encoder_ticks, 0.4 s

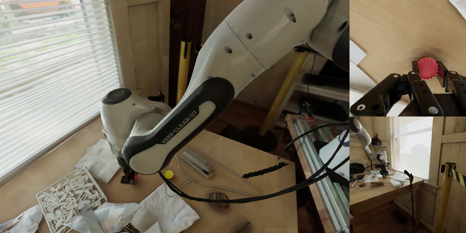R joints 25 60 -10 -83 13 142 -3, 678 197 20, 1 0 -100, -23 97 0, 31. Camera 471 481 580, 18 -75 -64, -97 -26 4
2329,2726,1929,1108,2197,3659,2011,31

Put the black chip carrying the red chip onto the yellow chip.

2326,2539,1942,837,2170,3756,1825,0
